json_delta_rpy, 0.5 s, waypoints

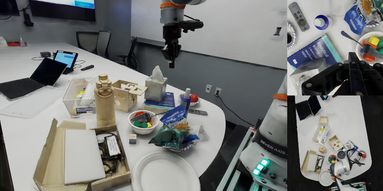R 423 25 316, -10 -10 -99, -10 99 -9, 0. Camera 61 568 471, 62 -65 -44, -70 -72 6

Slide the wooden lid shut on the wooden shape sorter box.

{"arm": {"position": {"x": 123.9, "y": 10.9, "z": -76.2}, "rotation": {"roll": 5.3, "pitch": -4.5, "yaw": 17.5}}}
